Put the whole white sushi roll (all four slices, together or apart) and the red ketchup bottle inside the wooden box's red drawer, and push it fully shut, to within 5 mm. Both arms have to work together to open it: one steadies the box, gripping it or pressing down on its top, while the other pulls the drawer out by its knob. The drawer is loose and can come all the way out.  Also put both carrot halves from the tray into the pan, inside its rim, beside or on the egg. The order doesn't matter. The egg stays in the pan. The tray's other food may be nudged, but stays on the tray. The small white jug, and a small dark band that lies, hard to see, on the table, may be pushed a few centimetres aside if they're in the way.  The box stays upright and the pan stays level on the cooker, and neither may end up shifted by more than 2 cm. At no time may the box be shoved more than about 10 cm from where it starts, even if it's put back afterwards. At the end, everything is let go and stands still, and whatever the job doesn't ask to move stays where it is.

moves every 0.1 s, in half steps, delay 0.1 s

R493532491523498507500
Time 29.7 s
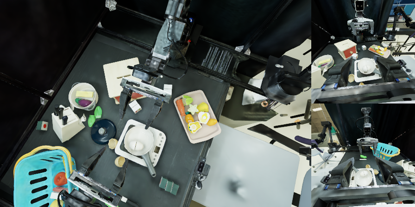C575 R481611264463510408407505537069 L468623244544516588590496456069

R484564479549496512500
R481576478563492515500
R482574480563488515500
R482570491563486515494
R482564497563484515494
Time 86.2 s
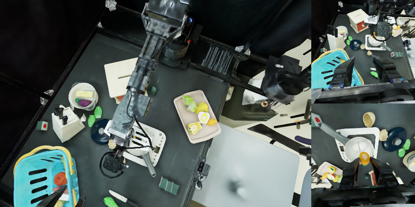C575 R477653258499600498409500541032 L441623220521561577597500474052

R505554510507500498490
R507544511507500498490
R510532512507500498514
R509524510505500498513
R509522510507500498510
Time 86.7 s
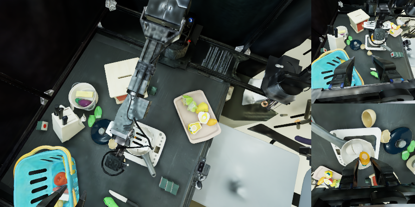C575 R476658258499600498409500542038 L441623220521561577597500474052

R509520510507500498500
R510516508
R507510505
R503506503
R501504503
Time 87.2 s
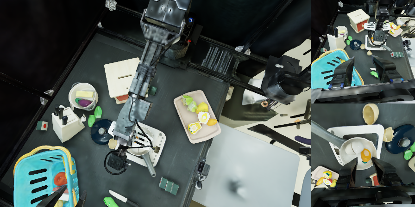C575 R477661259500600500409499542044 L441623220521561577597500474052

hold
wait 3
R506450500
R510402502
R540406502496472500500
R563430503491448501500
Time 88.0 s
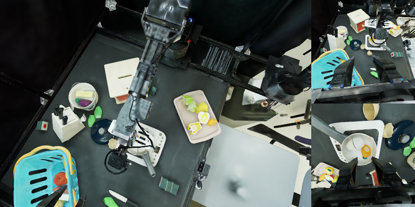C575 R479655261501600504408499540044 L441623220521561577597500474052

R590468506494432500500
R602488513496428500500
R605496516496428500500
R603498516496428500500
R602500518496430500500
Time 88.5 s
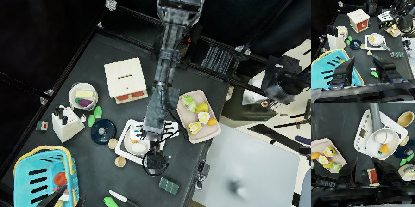C575 R499651263500600502400500490044 L441623220521561577597500474052

R602500519498430499500
R602500518496428499500
R602502518496428499500
R602502518496430499500
R604504518498430499500
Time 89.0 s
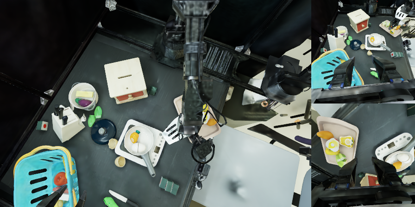C575 R521653267499600501421500439044 L441623220521561577597500474052

R604504518498430499500
R604504518498428499500
R604502518496428499500
R604504518496428499500
R592504518498436499500
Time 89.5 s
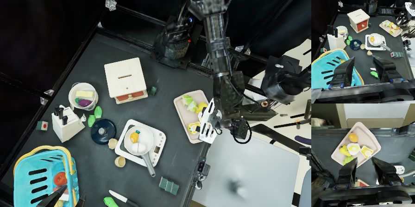C575 R544656271499600500465499406044 L441623220521561577597500474052

R582506516501444498500
R560508510501460498500
R544504504501472498500
R525500497498486499500
R513498494498494499500
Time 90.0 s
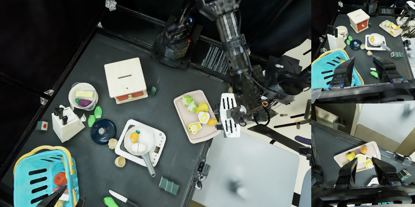C575 R558657275499600500498500400044 L441623220521561577597500474052

R507498492
R505496493
R505496491
R505496493
R504498495
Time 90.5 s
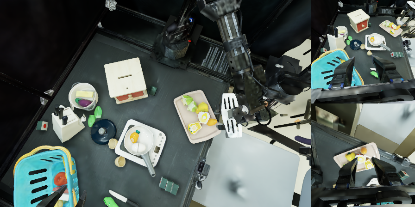C575 R559657275499600499500499400044 L441623220521561577597500474052

R503498497
hold
hold
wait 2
R500544504
R500586506
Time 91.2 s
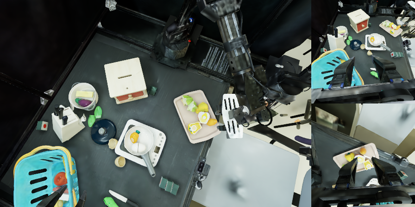C575 R560657274500600499500499400044 L441623220521561577597500474052

R498594512
R496574511
R495542509
R494522511
R494510511
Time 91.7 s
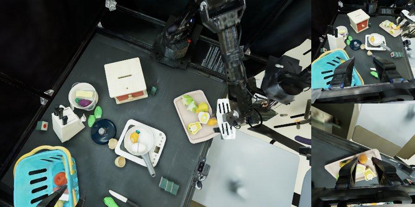C575 R560670274500600498501498400044 L441623220521561577597500474052

R496508509
R494508511
R494508511
R495504507
R497502503
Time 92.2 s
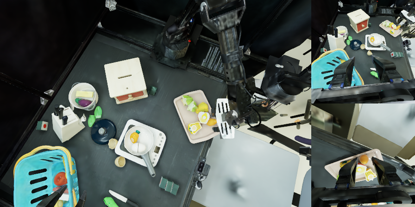C575 R560671274500600499501499400044 L441623220521561577597500474052

hold
hold
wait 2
R500500500500500500468
R498502499500500500468
R500502500500500500480
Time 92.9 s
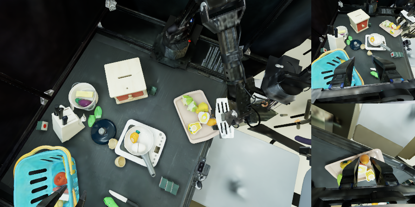C575 R560672275499600499501499400031 L441623220521561577597500474052

R500500500500500500484
R500500500500500500484
R500500500500500500484
R500468500
R500434500
R488394493499504497490
R477370481495510496490
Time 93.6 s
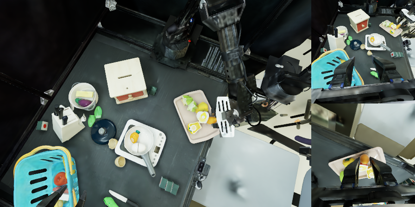C575 R559667276498600502500502400029 L441623220521561577597500474052

R432398470494530498490
R393434460494550498490
R368462454494560498490
R361470454494560500490
R365472455494560500490
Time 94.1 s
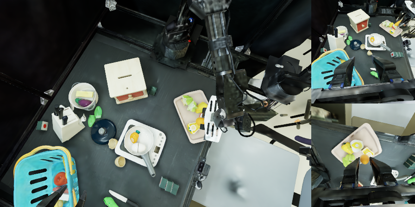C575 R541654272499600502472502404029 L441623220521561577597500474052

R367470456494558500490
R365476455494558500490
R364482457496558499490
R364484457496560499490
R362482458497560501490
